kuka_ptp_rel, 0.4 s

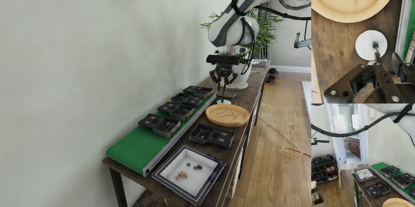R joints -15 41 -21 -92 19 132 45, 588 -375 79, 2 0 -100, 100 1 2, 24. Camera 380 463 390, 55 -73 -42, -82 -57 -7

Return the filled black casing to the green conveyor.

PTP_REL {A1 5.29, A2 -8.57, A3 2.41, A4 -14.29, A5 -6.14, A6 9.31, A7 -15.47}
GRIP(23.7)
